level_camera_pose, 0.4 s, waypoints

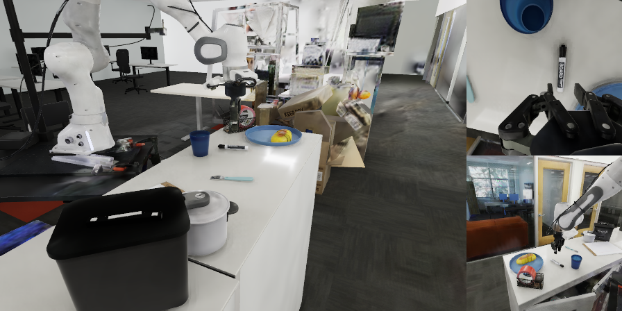R 8 308 1035, 0 100 0, 13 0 99, 39. Camera 409, 0 38 92, 100 0 0
R502577509500600500513500599039

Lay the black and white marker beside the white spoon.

R499575512499600500514500599038
